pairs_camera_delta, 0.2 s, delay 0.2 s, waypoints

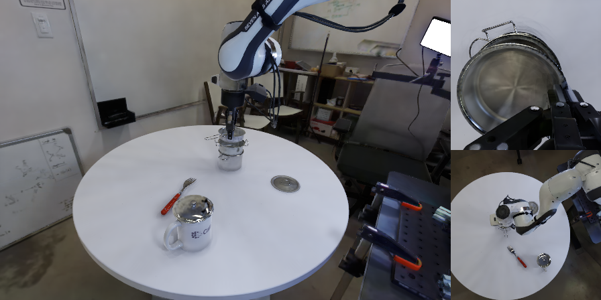R 17 -45 777, -4 88 47, -14 46 -88, 3. Camera 463, 5 -88 -47

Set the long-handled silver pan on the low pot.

position x=+1 y=+14 z=+6 rotation rx=-0.1 ry=-0.1 rz=-0.2 grip=-3
